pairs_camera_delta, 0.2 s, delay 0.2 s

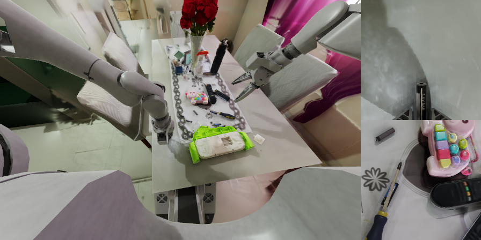R 314 -163 583, -34 34 88, 11 -91 40, 119. L -79 106 603, 1 52 85, -100 9 -5, 14. Base. Head 0 58. Camera 588, -1 -52 -85

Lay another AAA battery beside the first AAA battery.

R: position x=+0 y=+0 z=+0 rotation rx=-0.1 ry=+0.1 rz=+0.0 grip=-1 | L: position x=+1 y=-13 z=-21 rotation rx=-0.3 ry=-0.2 rz=-0.5 grip=+2 | base forward=+0 left=+0 turn_left=+0.0
